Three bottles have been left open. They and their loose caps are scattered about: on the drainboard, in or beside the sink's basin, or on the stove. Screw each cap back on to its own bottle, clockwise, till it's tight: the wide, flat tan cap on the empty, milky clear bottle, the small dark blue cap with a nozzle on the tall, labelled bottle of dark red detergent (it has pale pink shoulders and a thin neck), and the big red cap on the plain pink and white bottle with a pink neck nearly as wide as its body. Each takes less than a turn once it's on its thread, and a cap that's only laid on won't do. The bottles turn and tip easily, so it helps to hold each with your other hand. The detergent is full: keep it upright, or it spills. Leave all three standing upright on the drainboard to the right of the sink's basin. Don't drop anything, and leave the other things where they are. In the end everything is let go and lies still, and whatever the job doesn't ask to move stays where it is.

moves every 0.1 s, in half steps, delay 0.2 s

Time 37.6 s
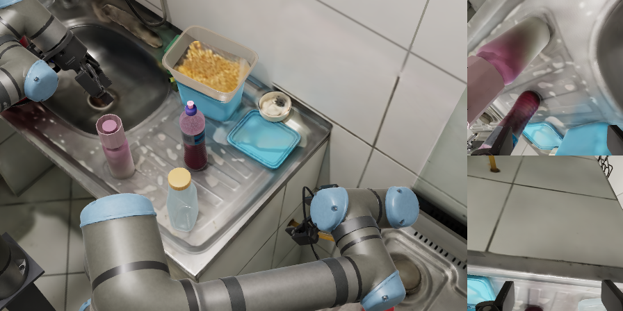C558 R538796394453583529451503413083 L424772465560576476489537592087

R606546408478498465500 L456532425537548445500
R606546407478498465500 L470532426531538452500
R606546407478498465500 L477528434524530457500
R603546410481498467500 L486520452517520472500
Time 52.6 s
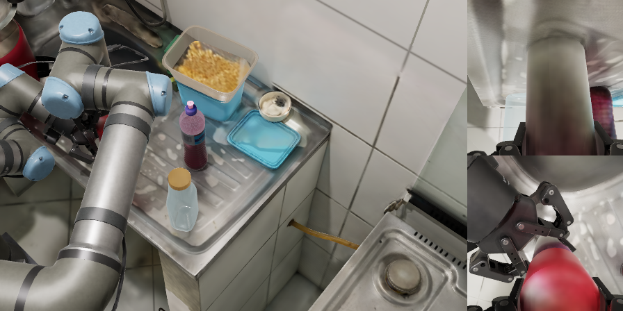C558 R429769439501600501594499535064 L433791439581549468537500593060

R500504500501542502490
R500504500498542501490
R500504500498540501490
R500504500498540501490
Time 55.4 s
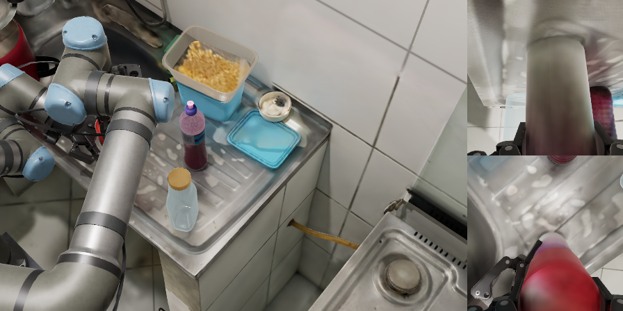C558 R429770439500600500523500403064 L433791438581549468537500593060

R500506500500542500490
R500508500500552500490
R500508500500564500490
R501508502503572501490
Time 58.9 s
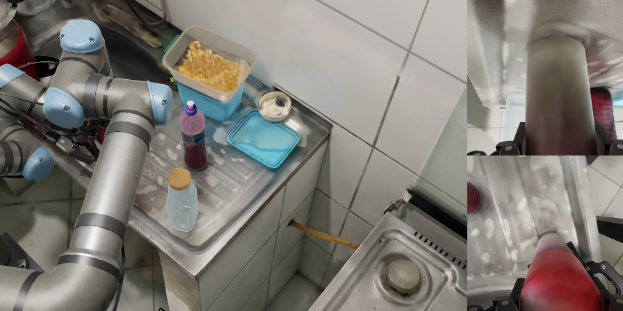C558 R429771439500600500419500441063 L433792438581549468537500593060

R500500500500524500490
R500500500500514500490
R500500500500510500490
hold
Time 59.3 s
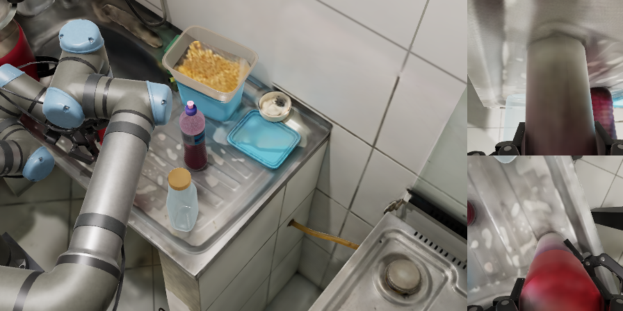C558 R429771439500600500412500452063 L432792439581550468537500593061

hold
hold
hold
R500500500500500500525
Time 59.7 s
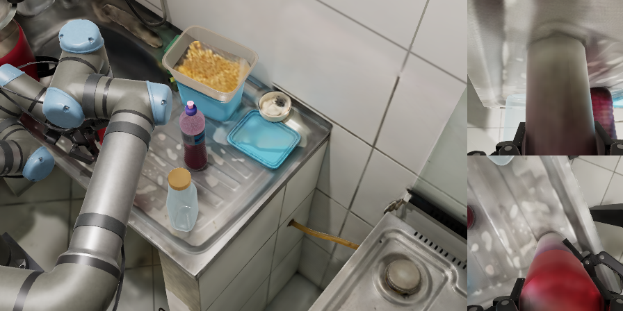C558 R429771439500600500411500454063 L432792439581550468537500593060

R500500500500500500525
R500500500500500500525
R500500500500500500517
R500500500500500500505
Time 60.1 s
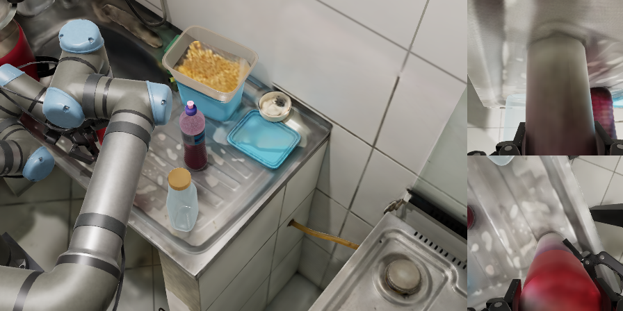C558 R429771439500600500411500454086 L432792439581550468537500593060

hold
hold
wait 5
L501500502500500500526
L501500502500500500526
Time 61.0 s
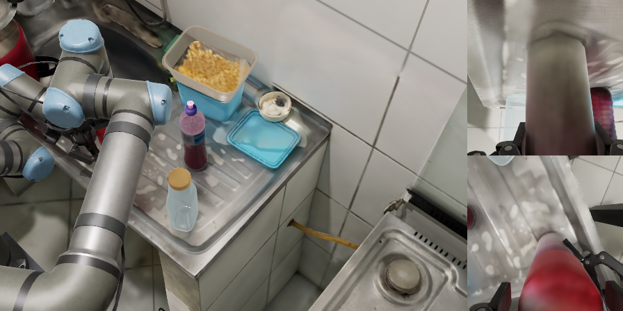C558 R429771439500600500411500454088 L432792438581549468537500593060

L501500502500500500526
L500498500500500500520
L500498500500500500508
hold
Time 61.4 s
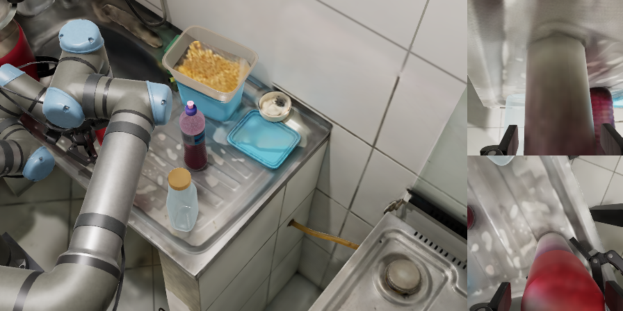C558 R429771439500600500411500454088 L433792439581549468537500593086

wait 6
R500490500
R500480500
R500454500 L487492505
R500436500 L474484510
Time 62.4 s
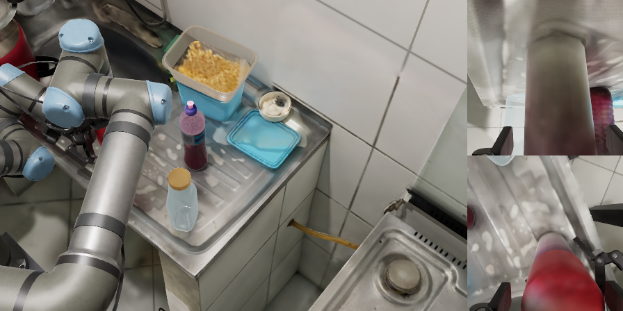C558 R429770439500600500411500454088 L433791439581549468537500593086

R500420500 L450470521
R500420500 L437460526
R500438500 L428454529
R500458500 L429454527
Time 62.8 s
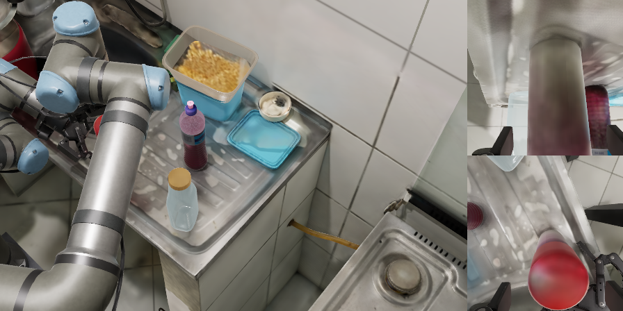C558 R429755439500600500411500454088 L423786442581550467537500593086

R500482500 L446466522
R500492500 L463476516
L485490506
L494496502
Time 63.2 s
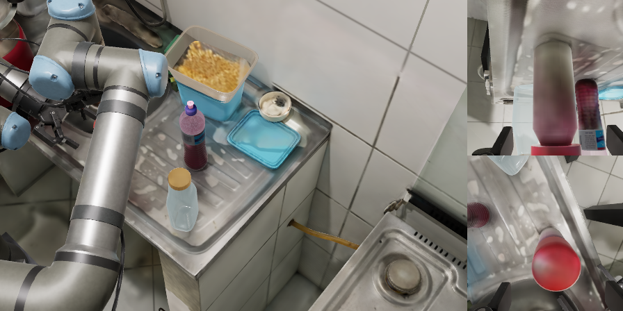C558 R429751439500600500411500454088 L414780446581549468537500593086

hold
hold
hold
hold
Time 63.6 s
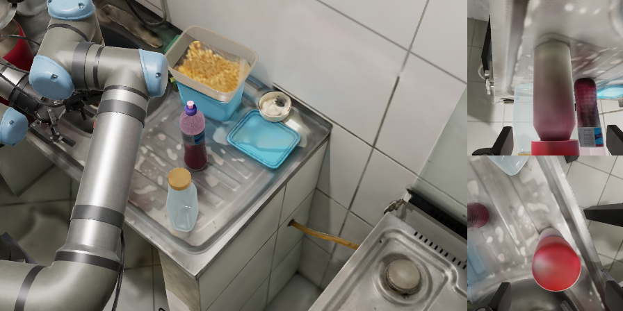C558 R429751439500600500411500454088 L414780446581549468537500593086

hold
hold
hold
hold
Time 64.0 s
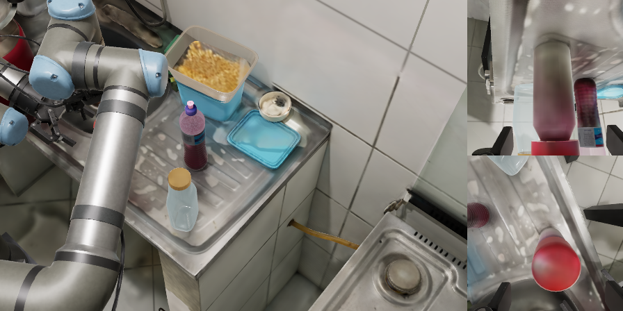C558 R429751439500600500411500454088 L414780446581549468537500593086

hold
hold
hold
hold
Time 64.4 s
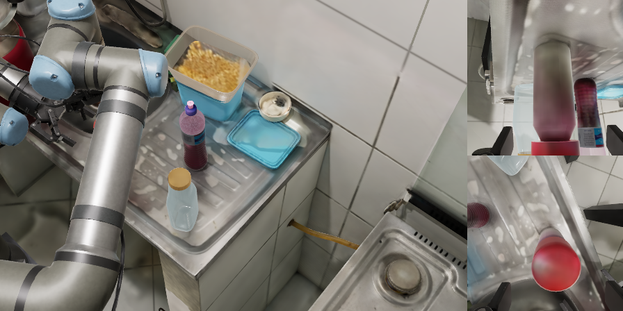C558 R429751439500600500411500454088 L414780446581549468537500593086

hold
hold
hold
hold
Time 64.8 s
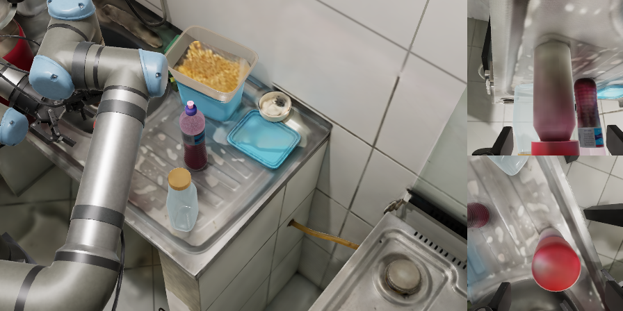C558 R429751439500600500411500454088 L414780446581549468537500593086

done
